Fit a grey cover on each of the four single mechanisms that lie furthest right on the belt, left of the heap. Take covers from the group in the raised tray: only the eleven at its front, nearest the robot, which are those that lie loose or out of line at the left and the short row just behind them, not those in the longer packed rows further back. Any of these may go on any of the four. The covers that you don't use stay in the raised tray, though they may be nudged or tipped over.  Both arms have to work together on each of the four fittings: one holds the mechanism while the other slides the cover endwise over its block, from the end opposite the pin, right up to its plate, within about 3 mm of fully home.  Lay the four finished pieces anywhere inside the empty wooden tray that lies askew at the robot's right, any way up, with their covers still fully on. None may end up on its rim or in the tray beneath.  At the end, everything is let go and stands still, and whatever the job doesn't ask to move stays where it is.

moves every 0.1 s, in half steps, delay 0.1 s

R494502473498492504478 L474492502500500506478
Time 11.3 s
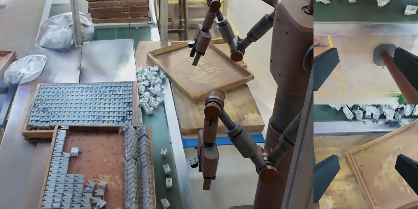C536 R543785733470595496491502600078e601786750 L540783528497600501491499600078e592771526

R488506445495486508478 L448484498497498514478
R481512408493478511491 L412476499496498522491
R477514386491472515500 L390472501496498528500
R476514374489468517500 L379474502495498536500
R476514372489466517500 L377480504495500540500
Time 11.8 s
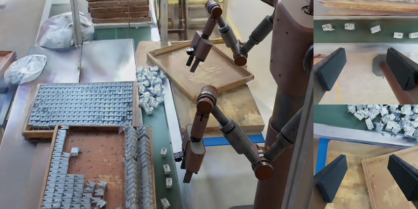C536 R537787711461590482470506595056e605789743 L517777531476597500491498600057e589768526

R476516372491466515500e520510472 L377488508492500544500
R474516371491468515500e516508475 L377496510492498546500
R474518373491468515500 L384504515494498548500
R474520373491470515500 L390510515494498550500
R472522373491472515500 L397514514492500546500
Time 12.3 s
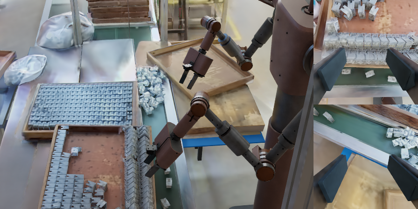C536 R530791679455581463443506582056e609791735 L485776535437578495491499600057e592771527

R472524373491472513500 L403518512492500544500
R472526375491474511500 L425524504496498528500
R470526377493476511500 L450532496497498510500
R468528377493476511500 L468520493
R466528377493476511500e466488475 L483510491e495494484
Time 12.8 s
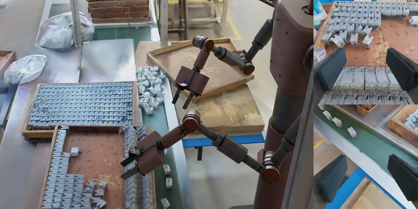C536 R521797648457572446424503565056e608790727 L468782537423564493491500600057e596775529

R468528381493478509500e460484479 L493504491e500496480
R469528387495480510500 L499500492
R475530418496488506500 L501498492
R479532444 L501498492
R487524469e474490502 L501498492
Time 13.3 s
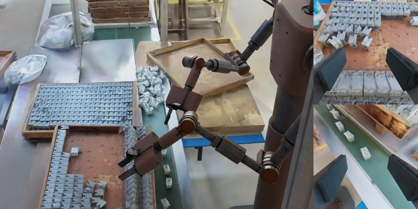C536 R513805624460567437416501554056e601787721 L467783538423563493491500600057e596774528

R494514481e473492514 L501498492
R497506494 L500500494
hold
hold
hold
